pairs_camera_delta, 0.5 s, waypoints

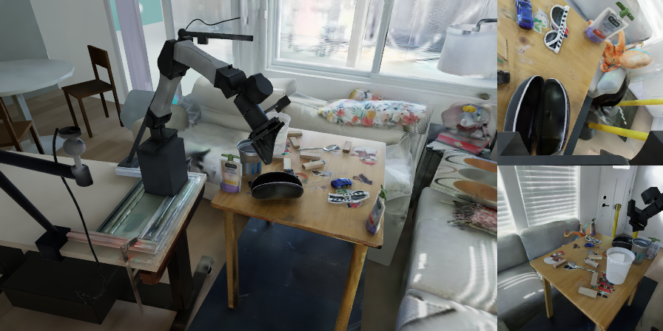R 51 -14 916, 56 83 3, 9 -3 -100, 44. Camera 629, 0 -84 -54

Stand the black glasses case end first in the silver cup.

position x=+27 y=+21 z=+11 rotation rx=-1.5 ry=-0.4 rz=-0.2 grip=-5
